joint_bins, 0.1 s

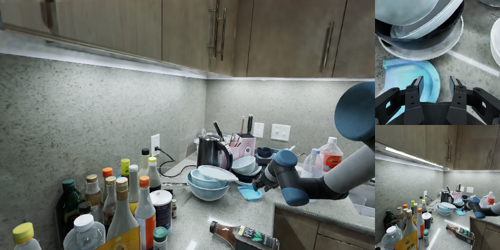R joints -211 -33 85 -178 -90 0, 772 -315 34, 50 -31 -81, -53 -85 0, 43. Camera 286 454 524, 82 -53 -21, -54 -84 3

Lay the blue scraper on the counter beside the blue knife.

128 128 128 128 128 128 128
